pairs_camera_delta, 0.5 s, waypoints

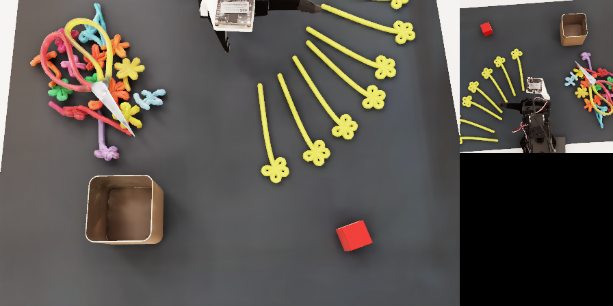R 12 -145 564, 2 63 77, -99 -8 9, 116. Camera 561, 0 -24 -97

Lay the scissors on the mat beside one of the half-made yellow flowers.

position x=-10 y=+12 z=-9 rotation rx=+1.5 ry=+7.0 rz=+11.8 grip=-71
